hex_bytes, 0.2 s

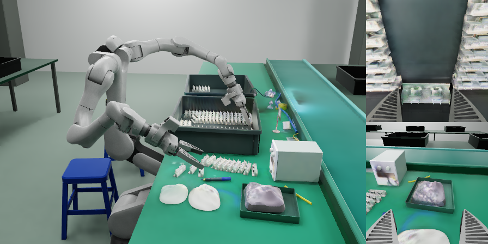R 72 624 1274, 87 50 -2, -2 -1 -100, 119. L 407 734 2042, 46 88 -8, 17 0 99, 90. Camera 818, 0 34 94, 100 0 0

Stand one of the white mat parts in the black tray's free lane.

8008008008008008000217F58038B680080080048D
